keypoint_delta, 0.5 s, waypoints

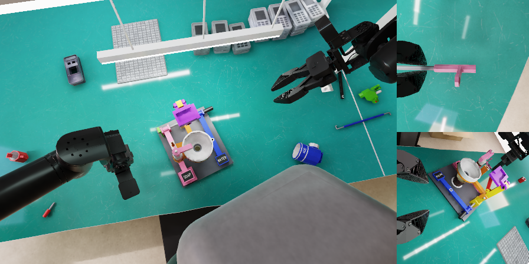R 239 640 302, -70 68 -23, 6 37 93, 46. L -277 807 96, -25 96 -9, -88 -27 -40, 8. Camera 861, 0 96 27, 100 0 0

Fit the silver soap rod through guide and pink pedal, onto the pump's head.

R500500500500502504499498496 L445491518555514523541501521
